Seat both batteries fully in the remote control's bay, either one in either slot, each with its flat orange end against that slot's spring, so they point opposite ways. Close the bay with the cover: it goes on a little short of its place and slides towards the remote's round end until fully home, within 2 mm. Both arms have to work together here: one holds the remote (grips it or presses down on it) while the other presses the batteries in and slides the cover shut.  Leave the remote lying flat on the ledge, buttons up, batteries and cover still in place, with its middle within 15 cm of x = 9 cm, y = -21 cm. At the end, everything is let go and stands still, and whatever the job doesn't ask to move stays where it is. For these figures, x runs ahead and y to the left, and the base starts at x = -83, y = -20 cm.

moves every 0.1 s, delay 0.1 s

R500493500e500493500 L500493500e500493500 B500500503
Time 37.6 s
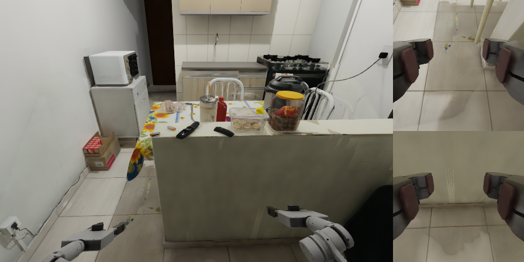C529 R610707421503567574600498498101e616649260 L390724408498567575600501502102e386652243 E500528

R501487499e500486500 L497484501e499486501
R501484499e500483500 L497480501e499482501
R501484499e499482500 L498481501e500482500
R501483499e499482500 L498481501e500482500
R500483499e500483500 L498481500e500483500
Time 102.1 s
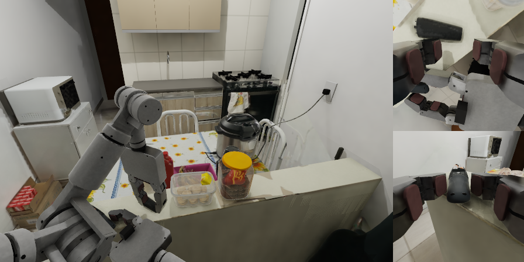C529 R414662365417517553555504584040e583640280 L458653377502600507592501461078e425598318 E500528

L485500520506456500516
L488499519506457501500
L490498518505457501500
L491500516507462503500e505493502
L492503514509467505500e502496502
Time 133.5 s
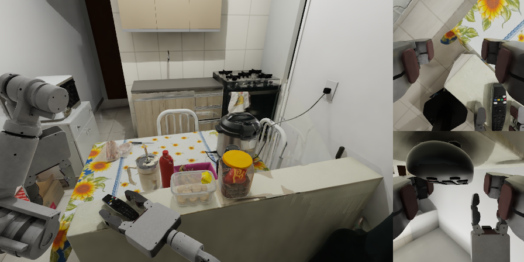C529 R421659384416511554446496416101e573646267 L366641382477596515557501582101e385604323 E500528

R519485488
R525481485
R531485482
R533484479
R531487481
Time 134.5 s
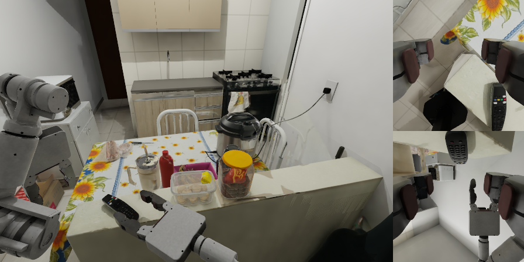C529 R442646372416512554446497416101e597653262 L366641382477596515557501582101e385604323 E500528

hold
hold
hold
hold
hold
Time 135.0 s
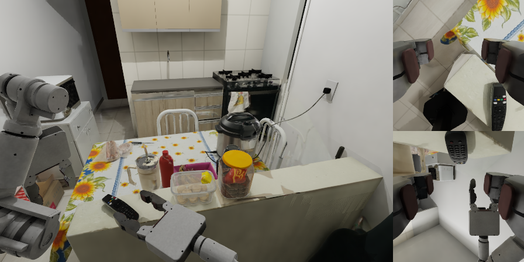C529 R442646371416512554446497416101e597653262 L366641382477596515557501582101e385604323 E500528

hold
hold
hold
hold
hold
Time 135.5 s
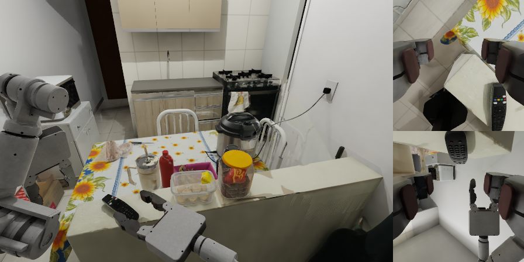C529 R442646371416512554446497416101e597653262 L366641382477596515557501582101e385604323 E500528

hold
hold
hold
hold
hold
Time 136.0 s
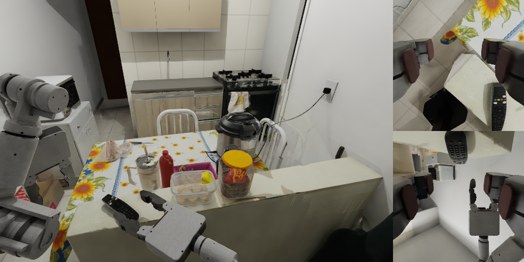C529 R442646371416512554446497416101e597653262 L366641382477596515557501582101e385604323 E500528

done
